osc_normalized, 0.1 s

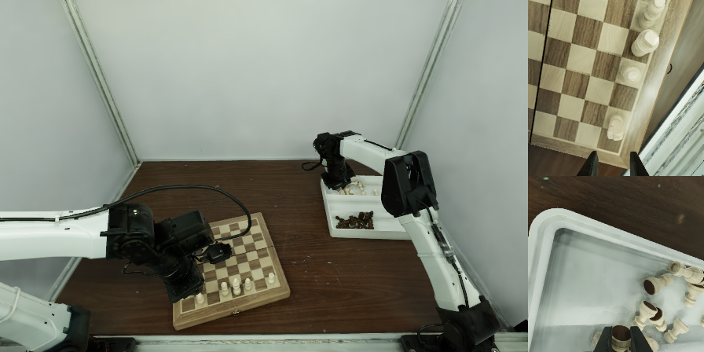R 512 -274 39, 25 -31 -92, 24 -90 37, 16. L 109 164 105, 14 -19 -97, -86 -51 -3, 25. Camera -177 6 656, 78 0 -63, -1 -100 -1

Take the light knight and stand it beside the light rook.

[0.000, -0.002, -0.018, 0.001, 0.010, -0.001, 0.99, 0.000, 0.000, 0.000, 0.000, 0.000, 0.000, 0.48]
